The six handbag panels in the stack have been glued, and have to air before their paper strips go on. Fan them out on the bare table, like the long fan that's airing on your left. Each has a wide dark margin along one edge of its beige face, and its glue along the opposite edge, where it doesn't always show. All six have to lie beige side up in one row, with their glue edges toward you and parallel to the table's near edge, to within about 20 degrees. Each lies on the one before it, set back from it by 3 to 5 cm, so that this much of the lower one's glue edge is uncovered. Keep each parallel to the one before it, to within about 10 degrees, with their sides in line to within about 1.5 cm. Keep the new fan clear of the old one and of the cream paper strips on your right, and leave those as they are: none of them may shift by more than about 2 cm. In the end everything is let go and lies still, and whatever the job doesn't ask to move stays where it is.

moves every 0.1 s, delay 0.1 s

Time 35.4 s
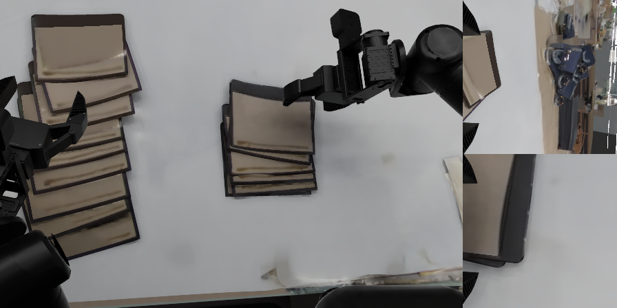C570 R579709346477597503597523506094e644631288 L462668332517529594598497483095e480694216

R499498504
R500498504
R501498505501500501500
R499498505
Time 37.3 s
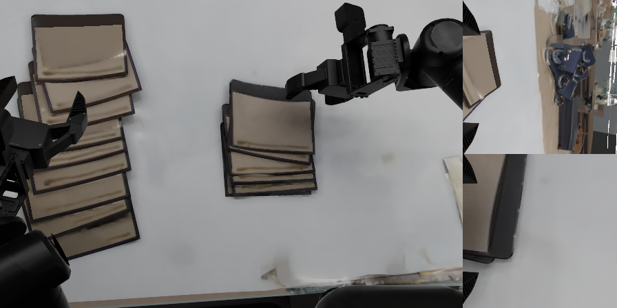C570 R580709350475597505597525507094e642631289 L462668332517529594598497483095e480694216

hold
R500506500500500502500
R499512499500500504500
R500517497500500504500
R501517497499500503500
R501511498
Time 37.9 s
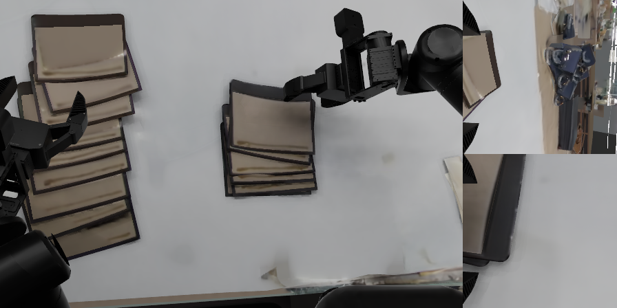C570 R579714350469595505595530507094e643633289 L462668332517529594598497483095e480694216

R500511499
R497514499
R498513498
R495507499
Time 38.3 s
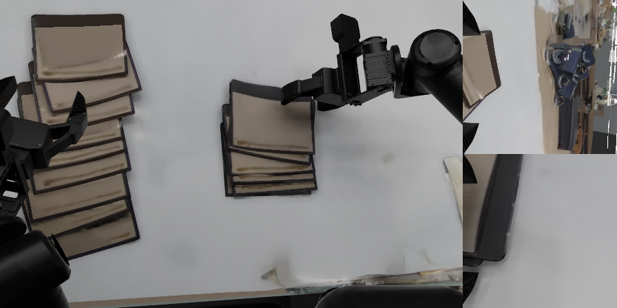C570 R578718350469595504595531507094e641635289 L462668332517529594598497483095e480694216

R493504501
R491503502
R493503504
R493502505
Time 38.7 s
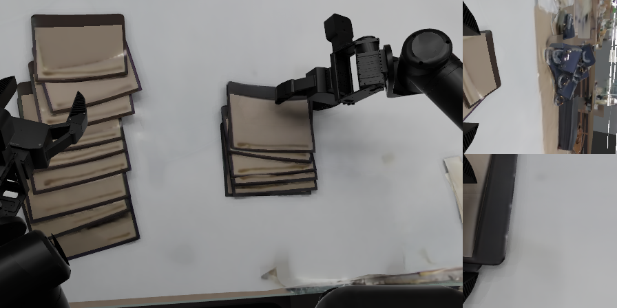C570 R575718351469595505595531507094e638636290 L462668332517529594598497483095e480694216

R493501506
R493501506
R493502506
R493502506
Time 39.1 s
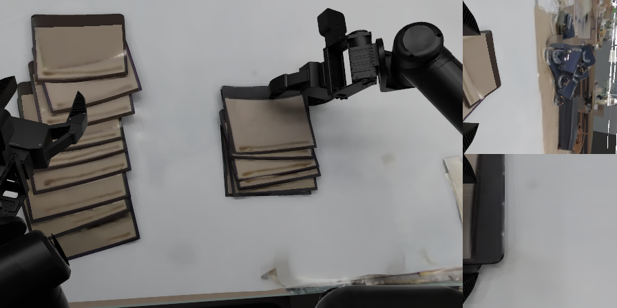C570 R571718354469595504595531507094e633635292 L462668332517529594598497483095e480694216

R494502505
R502498502
R510495499
R510491497500501498500
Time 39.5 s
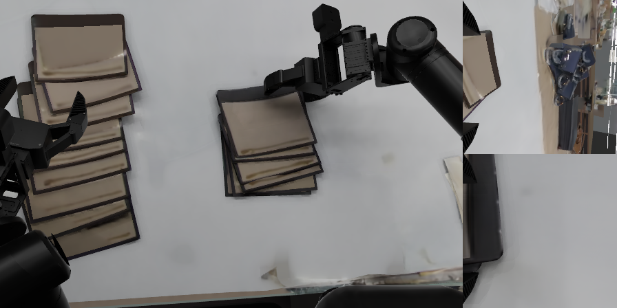C570 R571717355469595504595531507094e631635293 L462668332517529594598497483095e480694216

R506488495500500497500
R502487494501499497500
R503487495501500496500
R503487494500500496500
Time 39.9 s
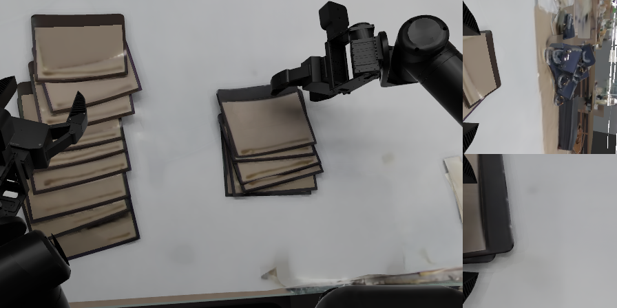C570 R573712353474596505596526506094e635633292 L462668332517529594598497483095e480694216

R501491496
R501498493
R501502487499500498500
R500502483498500497500
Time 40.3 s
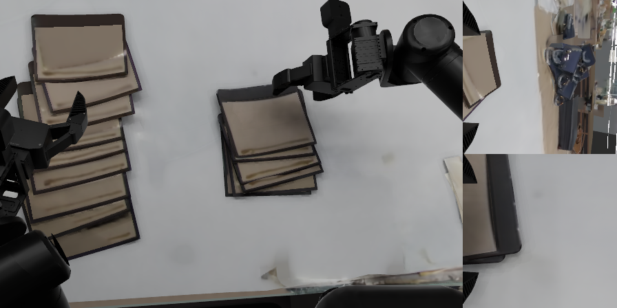C570 R573709351476597505597524507094e637632291 L462668332517529594598497483095e480694216

R498503483498499497500
R499503483
R499503483499500498500
R501503487
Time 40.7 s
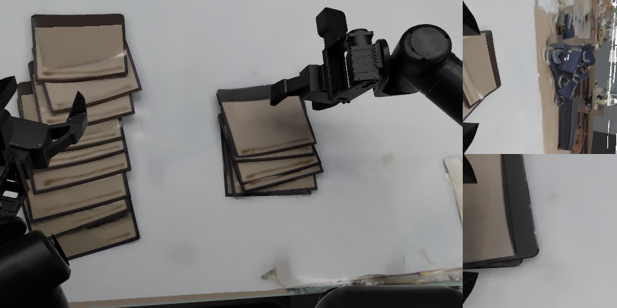C570 R572709345479598504598521507094e640632290 L462668332517529594598497483095e480694216

R499503486498499498500
R500504485498500497500
R499504483498500497500
R500503482498499498500
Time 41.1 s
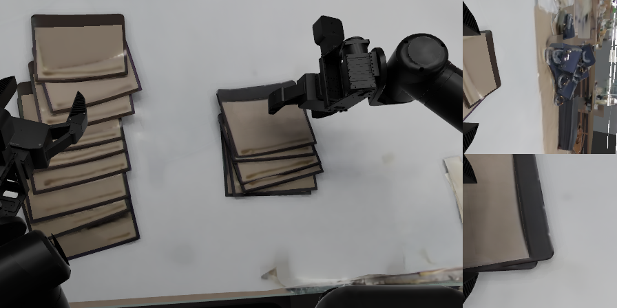C570 R571709339482598502598518506094e643632289 L462668332517529594598497483095e480694216

R500503483498499498500
R499503484498500497500
R499503487
R500503486499500498500
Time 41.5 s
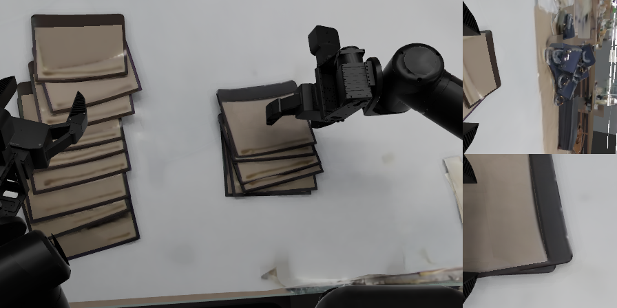C570 R570709334485599501599515507094e644632288 L462668332517529594598497483095e480694216

R501503485499500498500
R499503482498499498500
R499503483498499497500
R500503483498500497500
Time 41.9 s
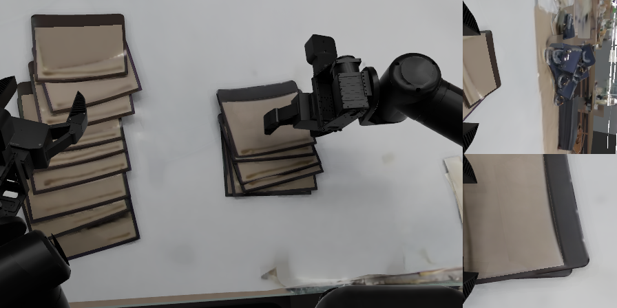C570 R570710329488599499599512507094e646632287 L462668332517529594598497483095e480694216

R499503483498500497500
R500503487
R500503486
R500503485499500498500
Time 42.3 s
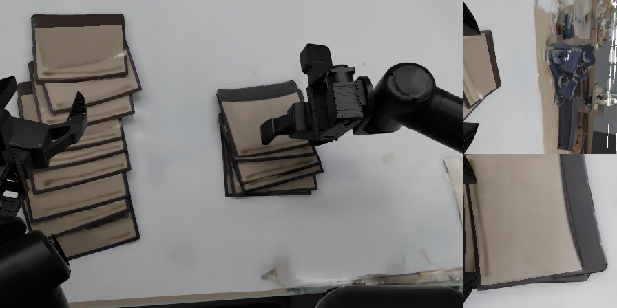C570 R569710324490599498599510507094e646633287 L462668332517529594598497483095e480694216

R500503483498500497500
R499503482498499497500
R499503482498499497500
R498503482498500498500
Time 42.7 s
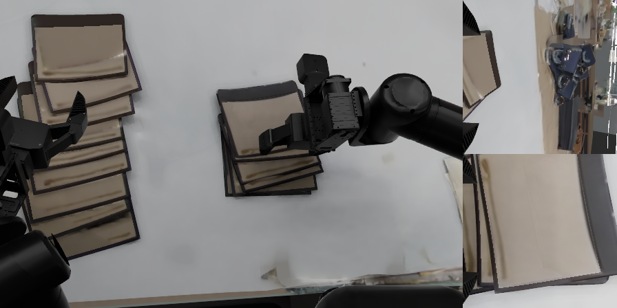C570 R569710318494600497600506507094e647633286 L462668332517529594598497483095e480694216

R499503487e500493501
R500503487498499498500e500492502
R502501487499499497500
R499502483499499497500
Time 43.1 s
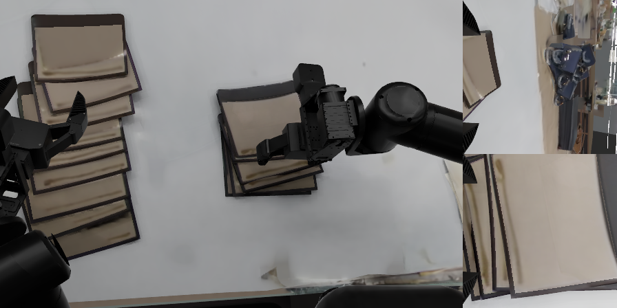C570 R568710313496600495600505507094e647631287 L462668332517529594598497483095e480694216

R499502482498500497500
R499502483498500497500
R498502483e498494502
R498502486e498492503
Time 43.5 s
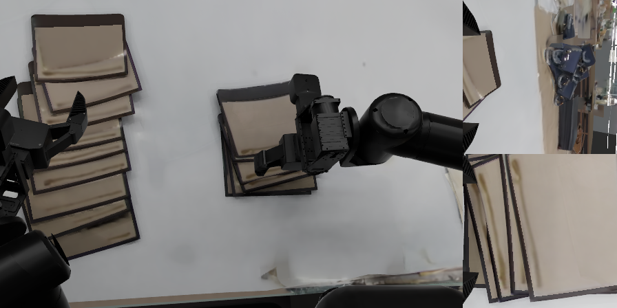C570 R567710307499600494600501506094e647631287 L462668332517529594598497483095e480694216

R500503489499499499500
R500505488
R500506487
R500506488498500499500
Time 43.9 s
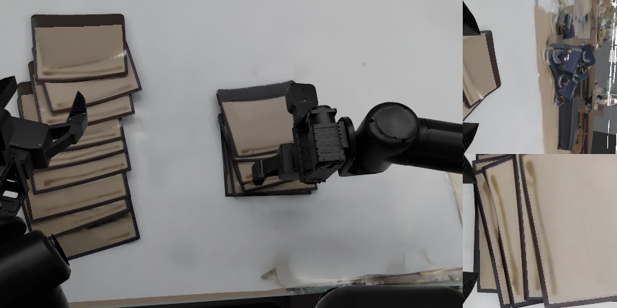C570 R567711303500600493600501507094e647630287 L462668332517529594598497483095e480694216

R501505489
R501505490
R501504491e499496501
R501504492e499495501
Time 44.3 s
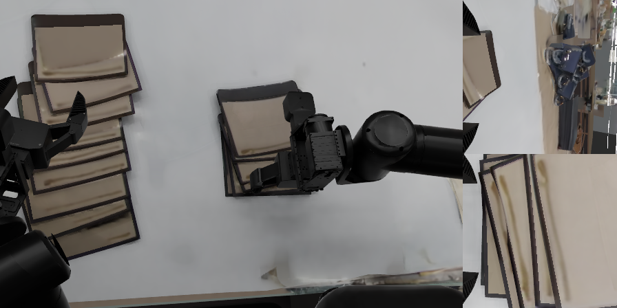C570 R566713299500600492600500507094e647630287 L462668332517529594598497483095e480694216

R501503494
R500504493499499500500
R500503493
R501503493
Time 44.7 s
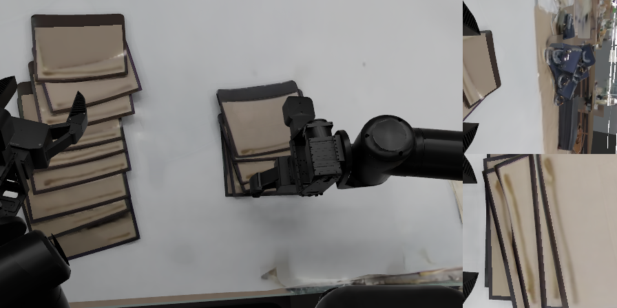C570 R566713298500600492600501507094e647629287 L462668332517529594598497483095e480694216

R501504494
R501504495499500499500
R501504494
R501503494
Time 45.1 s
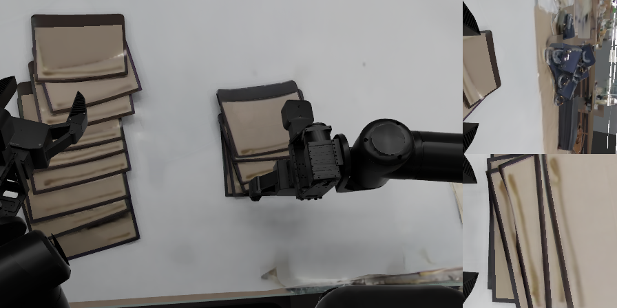C570 R566714296500600491600500507094e647630287 L462668332517529594598497483095e480694216

R501503494
R501503494499500500500
R502504494
R502504494
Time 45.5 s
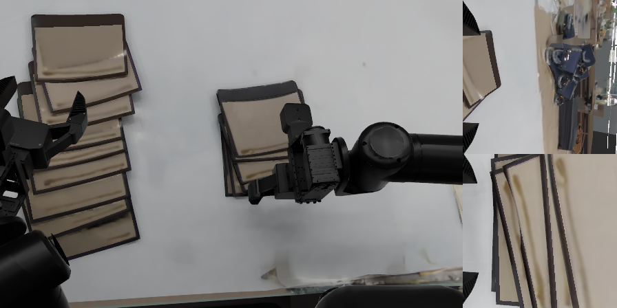C570 R566714295500600491600501507094e647630287 L462668332517529594598497483095e480694216

R501503495
R501503494499500499500
R501503495
R501503496
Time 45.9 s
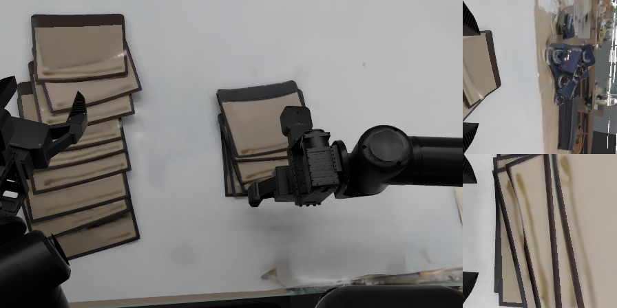C570 R566715294501600491600500507094e647631287 L462668332517529594598497483095e480694216

R501502498
R502502498
R502502498
R501501498
hold
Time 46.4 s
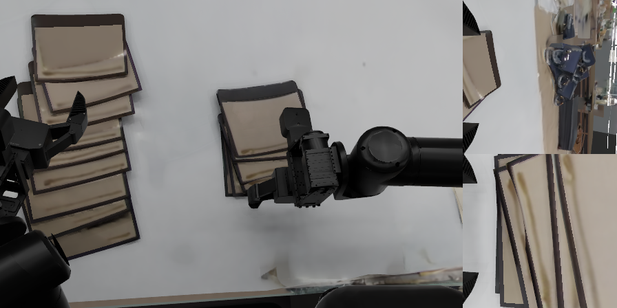C570 R566715293501600490600500507094e647631287 L462668332517529594598497483095e480694216

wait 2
R502505500
R504509500499500499500
R506510500
R505508501
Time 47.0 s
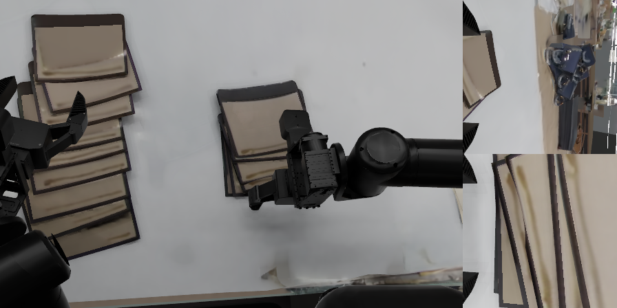C570 R567718293502599489600499507094e647632287 L462668332517529594598497483095e480694216

R504507501500501499500
R502507502
R501507502
R500506501501500499500
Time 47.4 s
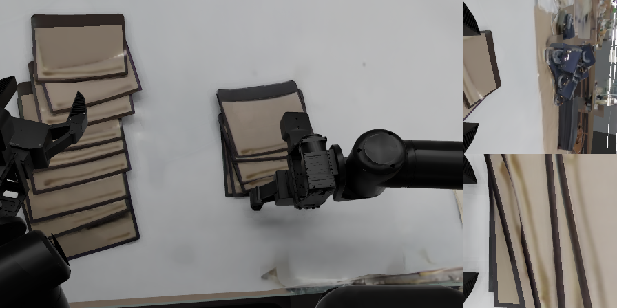C570 R569720293503599489600498507094e647633287 L462668332517529594598497483095e480694216

R500504501
R499502501
R499501503
R499500504e496495503
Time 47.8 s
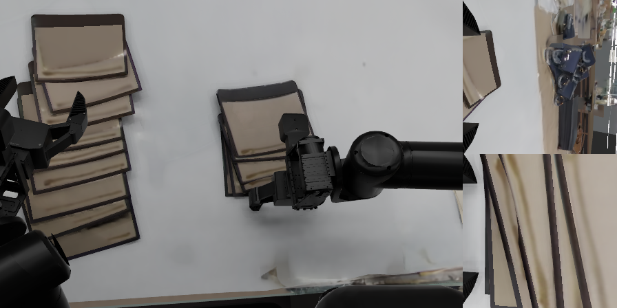C570 R569721293504599490600497507094e646633287 L462668332517529594598497483095e480694216

R499500505e496495503
R499499506
R499500505
R498499505
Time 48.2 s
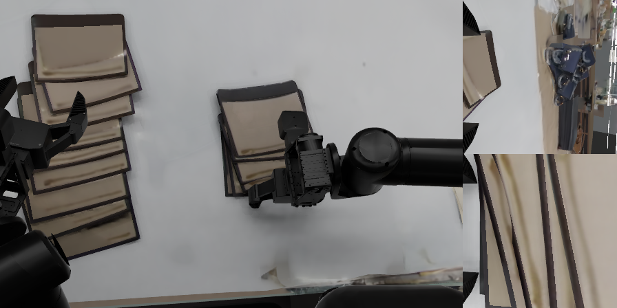C570 R568722294504599489600497507094e645632288 L462668332517529594598497483095e480694216

R498499506
R498499506
R498499506
R498499506
